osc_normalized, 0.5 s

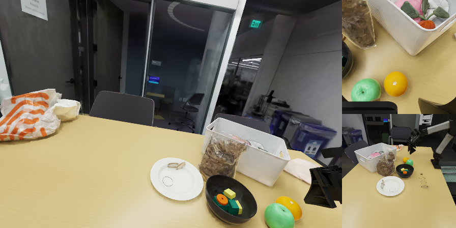R 305 -46 126, 67 13 -73, 22 -98 2, 74. Camera 16 508 451, 94 -12 -33, -7 -98 17

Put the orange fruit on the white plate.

[0.002, -0.001, -0.002, -0.001, -0.008, -0.002, -1.00]
